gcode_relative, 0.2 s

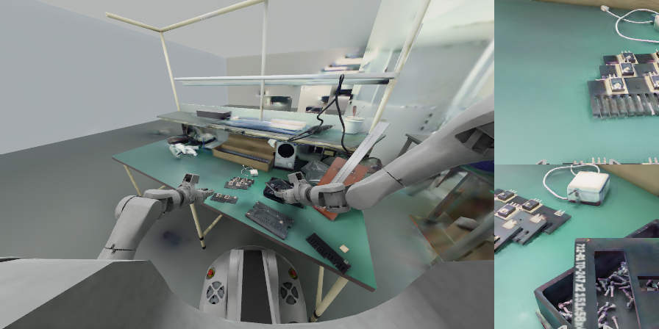R 342 -141 72, 73 34 -59, 41 -91 -2, 17. L 345 234 81, 81 -23 -54, -28 -96 0, 33. Base. Camera -239 24 582, 87 0 -50, 0 -100 0

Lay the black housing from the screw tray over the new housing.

T1 G91 G1 X-24.8 Y2.8 Z-5.7 A0.7 B-0.1 C4.7 S0.0
T2 G91 G1 X0.0 Y0.0 Z0.0 A0.0 B0.0 C0.0 S34.4
